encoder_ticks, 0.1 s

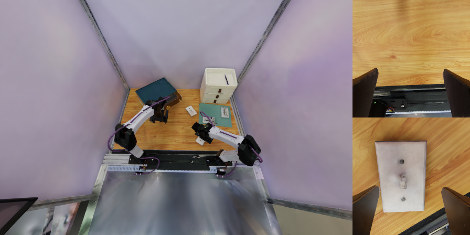R joints 46 76 45 -57 29 80, 178 -197 61, 38 -31 -87, -57 -82 4, 85. L joints -28 92 80 -65 -6 -23, 272 168 145, 24 -2 -97, -7 -100 0, 85. Camera -158 25 954, 50 1 -86, 2 -100 0
2573,2910,2560,1404,2377,2957,85,1734,3090,2958,1309,1983,1790,85

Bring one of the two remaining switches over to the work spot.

2564,2923,2549,1453,2372,2945,85,1734,3090,2958,1309,1983,1790,85
